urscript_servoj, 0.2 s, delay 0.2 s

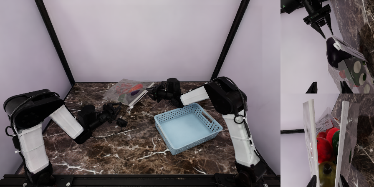R joints 34 131 79 37 -26 83, 493 -34 111, 55 81 -23, -14 -19 -97, 31. L joints -37 107 26 78 5 103, 340 128 129, 75 -66 -6, 10 20 -97, 30. Camera -180 8 658, 77 1 -64, 0 -100 -1
servoj([0.5938, 2.2799, 1.3734, 0.6401, -0.4502, 1.4559]) # right
rq_move(173) # right
servoj([-0.6417, 1.8662, 0.4458, 1.3630, 0.0900, 1.8026]) # left
rq_move(175) # left

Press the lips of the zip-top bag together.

rq_move(208) # right
servoj([-0.6392, 1.9031, 0.5247, 1.3249, 0.0829, 1.8043]) # left
rq_move(178) # left
